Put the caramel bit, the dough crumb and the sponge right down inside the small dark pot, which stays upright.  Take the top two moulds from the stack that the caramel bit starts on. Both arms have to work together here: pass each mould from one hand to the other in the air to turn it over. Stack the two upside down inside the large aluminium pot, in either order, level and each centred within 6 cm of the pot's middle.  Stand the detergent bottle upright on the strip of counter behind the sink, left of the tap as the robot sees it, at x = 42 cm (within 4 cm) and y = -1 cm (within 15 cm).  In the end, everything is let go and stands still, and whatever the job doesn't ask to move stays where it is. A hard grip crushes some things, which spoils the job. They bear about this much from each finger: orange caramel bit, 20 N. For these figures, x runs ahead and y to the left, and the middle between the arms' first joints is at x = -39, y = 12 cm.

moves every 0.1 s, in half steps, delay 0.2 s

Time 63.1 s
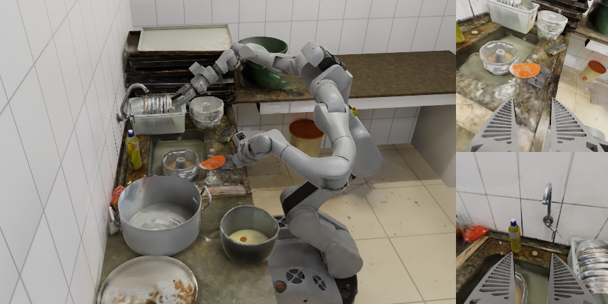C534 R436752716421553470464500593070e570736771 L511787644478571567588485545070e586709527

L467484579504514502506
L476494574504514500500
L478496574504514500510
L480498574504512500510
L480500574504514500507e431500547
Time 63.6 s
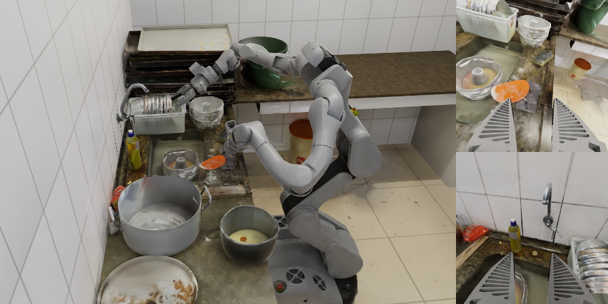C534 R436752716421553470464500593070e570736771 L505786668490568572595484528083e560726540

L482500575504514498500e431494547
L470494573506512501509
L476498576504514500508
L482502577504514500505
L482500578506514501500
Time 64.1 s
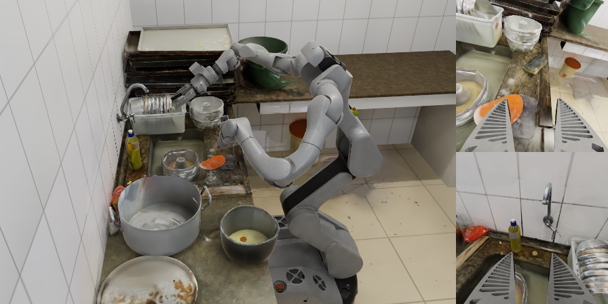C534 R436752716421553470464500593070e570736771 L503790686501567574597481516096e545727552

L484506577506514501500
L482508577504514500500
L484508577504512498500
L484508577504512498500
L486514575504514500500
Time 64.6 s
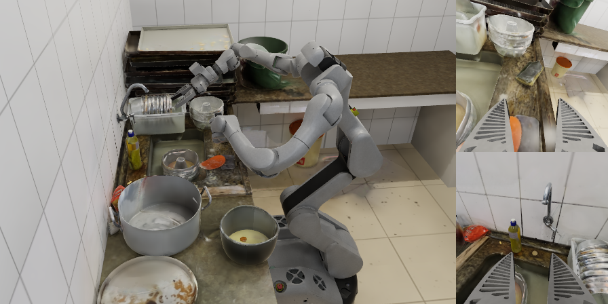C534 R436752716421553470464500593070e570736771 L501793702510565575598479506096e534727566

L484512571504514500500
L489504547504508500500
L492502541504506500500
L494508540502508500500
L494506540502508500500
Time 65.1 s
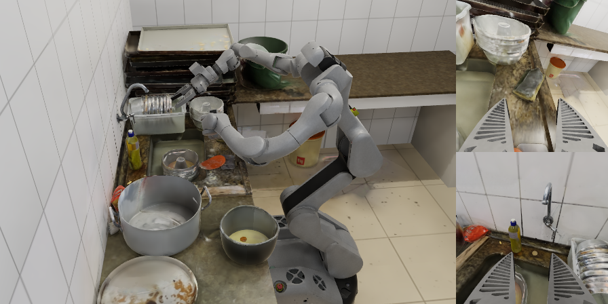C534 R436752716421553470464500593070e570736771 L498798717519563575597477496096e527724584

L492502535502506500500
L495502528502506500500
L495502524e499504528
L496502520e502506522
L504502519502504500500
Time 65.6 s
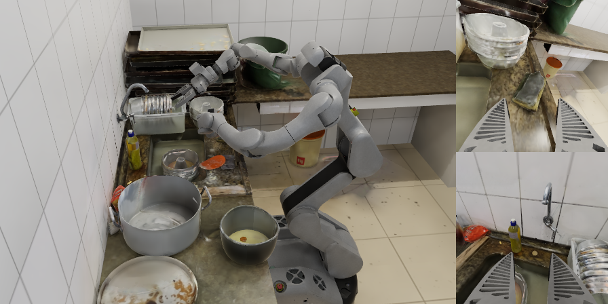C534 R436752716421553470464500593070e570736771 L496800724522563574597476491096e525723593

L503504514
L497502514
L497500514
L499500512502504500500
L499500506
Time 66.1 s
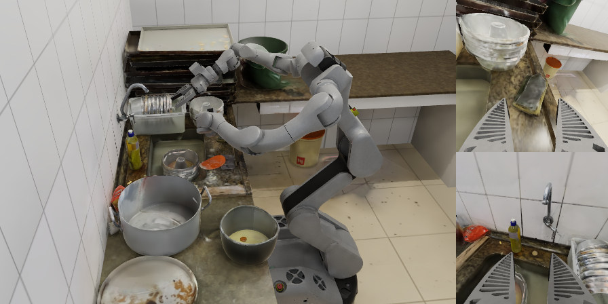C534 R436752716421553470464500593070e570736771 L496801727524562575596476490096e525723597

L498498504
hold
hold
L501514510500500502495
L504528517500500502495
L508536519500500500494
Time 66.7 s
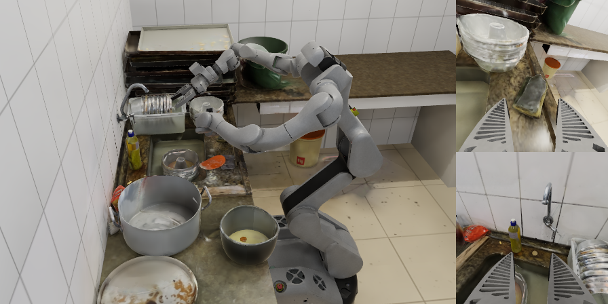C534 R436752716421553470464500593070e570736771 L496801728525562574596476488095e525723600

L506534519
L506528517
L506522515
L507518511500502500500
L505510507
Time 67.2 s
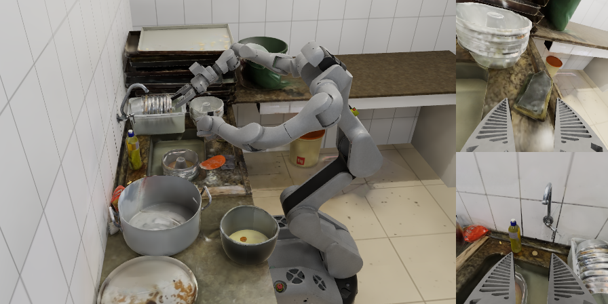C534 R436752716421553470464500593070e570736771 L497809732524562574596476488089e526724605

L504508504
L504510502
L504512502
L504514504
L504514504
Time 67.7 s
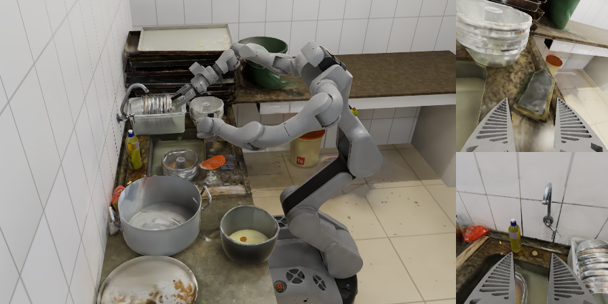C534 R436752716421553470464500593070e570736771 L497811733525563574596476488089e526724608

L506508503
L504504502500500500495
L504504502500500500495
L502504500498500500494
L502504500500500500494
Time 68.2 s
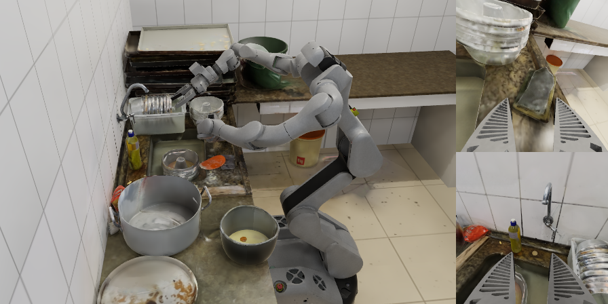C534 R436752716421553470464500593070e570736771 L497813733525562574596476488083e527725609

L500502500500500500494
L500502498500500500494
L500502500500500500494
L500500500500500500494
L502500500500500500494
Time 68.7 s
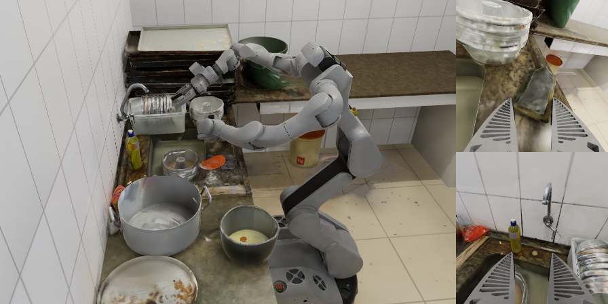C534 R436752716421553470464500593070e570736771 L497813733525563574596476488072e527725610

L502500500500500500494
L500500500500500500495
L500500500500500500507
hold
hold
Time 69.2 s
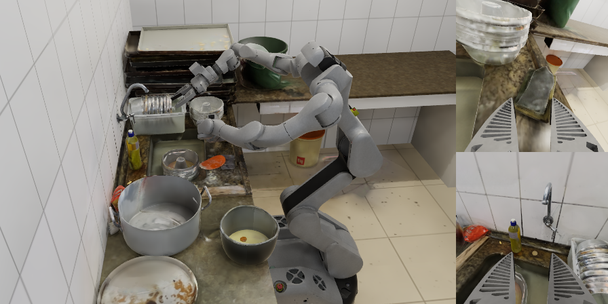C534 R436752716421553470464500593070e570736771 L498813733525563574596477488071e527725609

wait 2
L500496500
L500490500
L499476494
L497460492
L497472494
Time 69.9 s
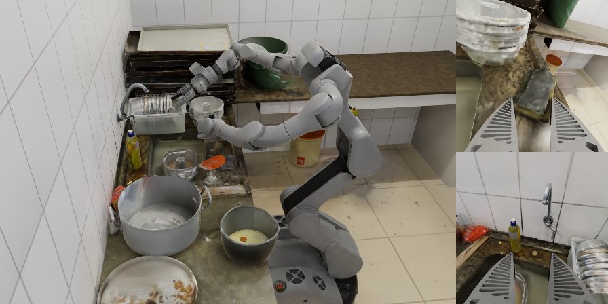C534 R436752716421553470464500593070e570736771 L498812733525563574596477487071e527725609

L496490496
L496496498
L498496500
L498496500
L498496500
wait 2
